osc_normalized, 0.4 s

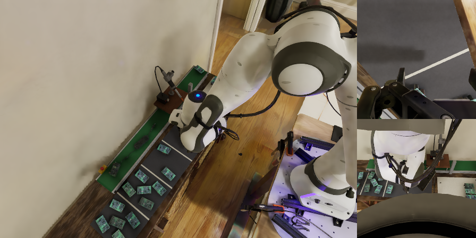R 502 67 72, 4 13 -99, -84 54 3, 88. Camera 311 430 993, 27 -43 -86, -85 -53 0

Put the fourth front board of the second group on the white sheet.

[-0.018, 0.298, -0.001, 0.012, -0.010, 0.225, -0.99]
